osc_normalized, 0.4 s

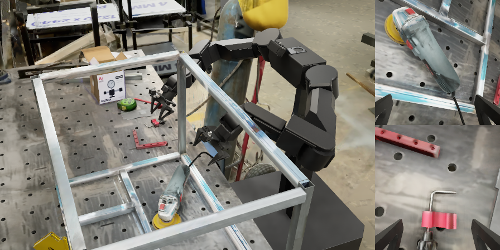R 549 -245 59, 60 13 -79, 22 -98 1, 74. L 529 293 217, 60 -15 -78, 28 -88 39, 89. Camera 996 1425 1175, -28 -78 -56, -94 34 0

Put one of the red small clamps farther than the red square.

[-0.007, -0.016, -0.007, 0.000, 0.000, 0.000, -0.52, 0.000, 0.000, 0.000, 0.000, 0.000, 0.000, -0.80]
